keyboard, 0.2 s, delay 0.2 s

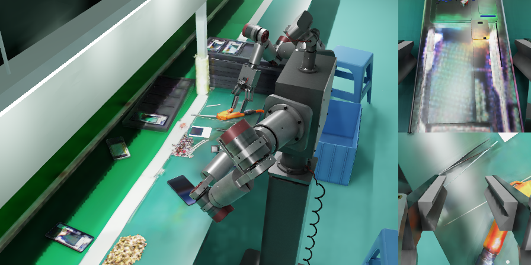R 180 1149 1879, -31 91 -29, -69 0 73, 39. L 129 1245 1669, 3 71 70, 100 0 -4, 82. Camera 1251, 0 56 83, 100 0 0

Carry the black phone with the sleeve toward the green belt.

L> r1 x21
